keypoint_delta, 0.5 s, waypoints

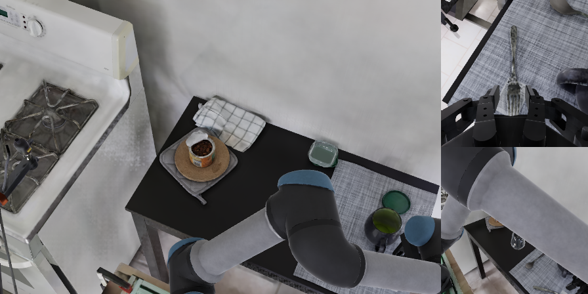R 498 1559 580, -46 88 -8, -6 6 100, 36. Camera 1615, 0 84 55, 100 0 0

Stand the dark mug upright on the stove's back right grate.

R448399498498500499499500499
